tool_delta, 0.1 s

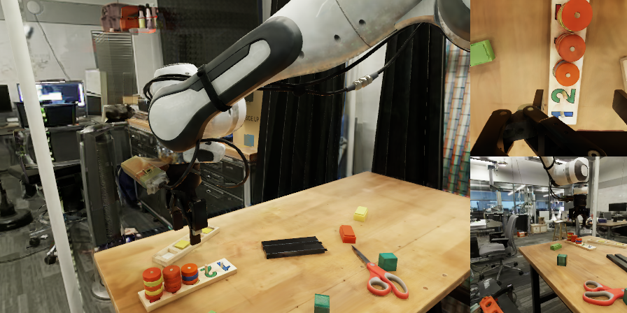R -110 326 605, 0 100 0, -59 0 81, 70. Camera 447, -1 25 97, 100 2 0

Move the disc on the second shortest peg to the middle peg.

R500498499
